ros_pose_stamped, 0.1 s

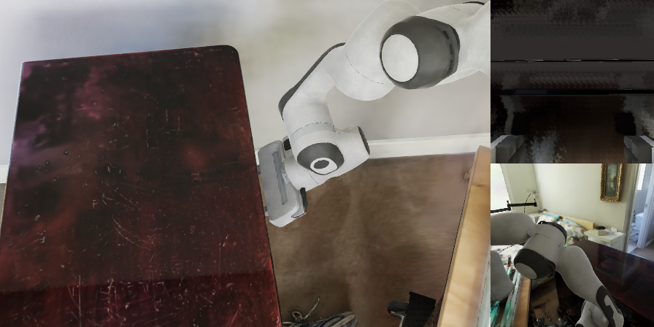R 561 -153 -190, 71 40 -57, 49 -87 -1, 77. Camera 292 556 978, 22 -54 -81, -93 -38 0
pose: {position: {x: 0.5608, y: -0.1530, z: -0.1896}, orientation: {x: -0.859, y: -0.224, z: -0.445, w: 0.119}}
gripper: {position: 0.0769}

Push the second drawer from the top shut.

pose: {position: {x: 0.5682, y: -0.1500, z: -0.1896}, orientation: {x: -0.858, y: -0.224, z: -0.446, w: 0.119}}
gripper: {position: 0.0777}
